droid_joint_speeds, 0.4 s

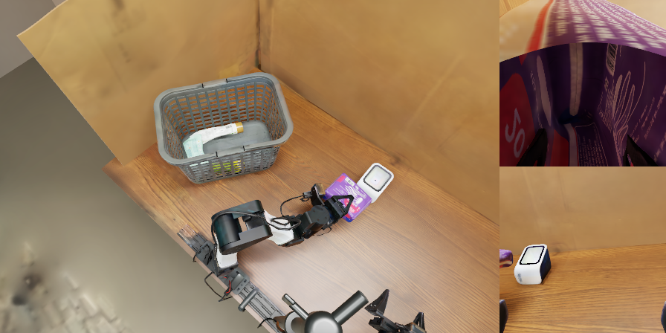R joints 5 1 0 -3 -4 11, 243 -219 200, 99 15 -2, 15 -98 -16, 101. L joints -30 98 34 50 -16 -89, 410 62 159, 95 -23 -22, 20 -12 97, 47. Camera -59 40 1150, 32 31 -89, 66 -75 -2

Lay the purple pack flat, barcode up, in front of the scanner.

[0.00, 0.00, 0.00, 0.00, 0.00, 0.00, 0.01, -0.11, 0.76, 0.06, 0.70, -0.12, -0.11, 0.58]
